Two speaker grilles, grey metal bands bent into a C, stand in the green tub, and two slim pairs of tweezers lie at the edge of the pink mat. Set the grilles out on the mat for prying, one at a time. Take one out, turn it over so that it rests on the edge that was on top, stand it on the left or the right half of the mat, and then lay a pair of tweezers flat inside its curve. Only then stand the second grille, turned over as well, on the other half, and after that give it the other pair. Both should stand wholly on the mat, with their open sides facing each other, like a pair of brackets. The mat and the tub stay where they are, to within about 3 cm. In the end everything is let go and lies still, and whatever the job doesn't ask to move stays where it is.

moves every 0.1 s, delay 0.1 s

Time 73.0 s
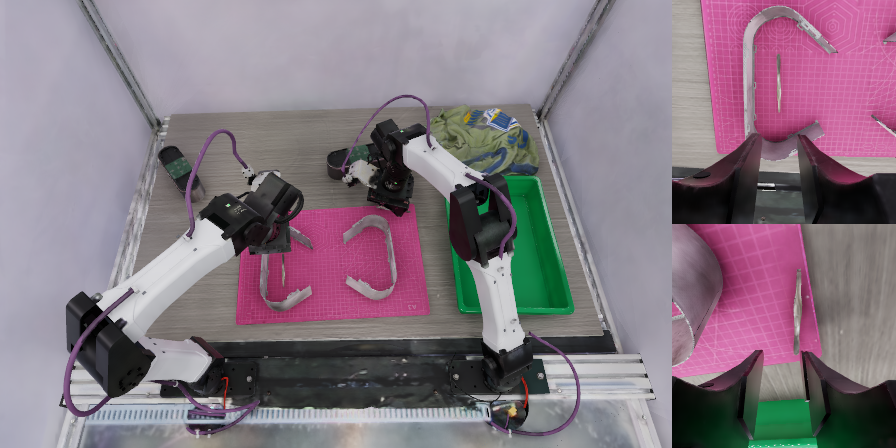C560 R529730394486599500515503599034 L459698356496585553600502505029

R496505507504499500500 L487502495498502502500
R497506507503499499500 L487502495498502501500
R497506506503499499500 L489503495498502501500
R497504506503499499500 L492504494497502501500
R497503506503499499500 L495504495498502501500
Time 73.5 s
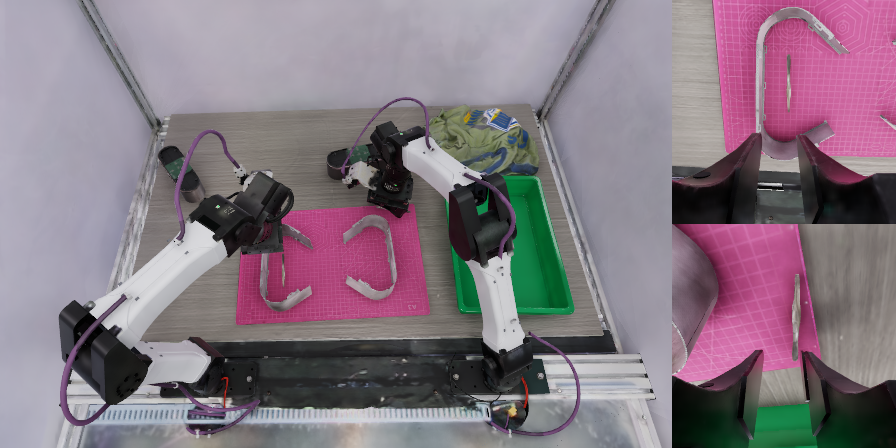C560 R529731394486599500515502599034 L455698356496585553600502505029

R497502505503499499500 L497504495498502501500
R497502505 L497504496498502501500
R497502505 L497504496498502501500
R497501504 L497503496
R499501503 L498502497
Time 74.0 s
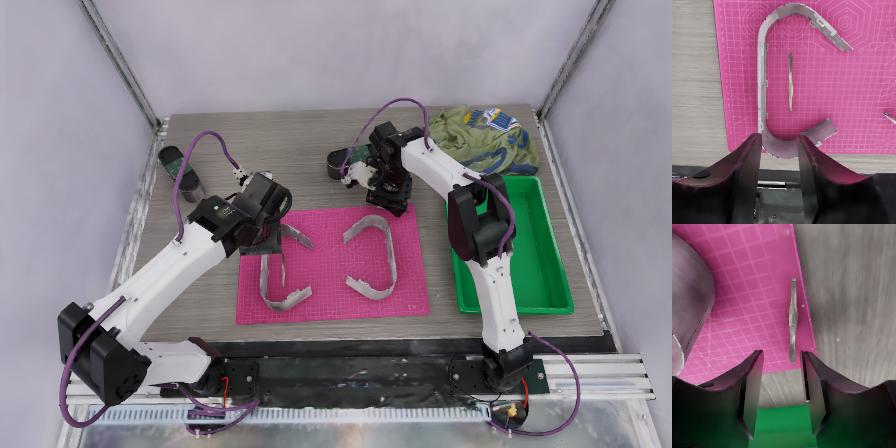C560 R528732395487599502515500599034 L455698355496585552600503504029

R500501502 L499501498
hold
hold
hold
hold
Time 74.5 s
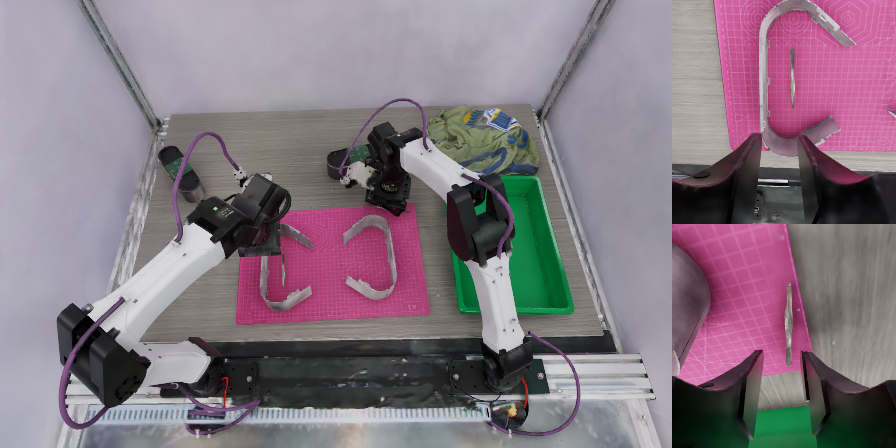C560 R528732396487599503514499599034 L455699354496586551600503503029

hold
R500502502500500501494
R499504504500500501494
R498504504500499501495
R498506505
R497505507
R496502508
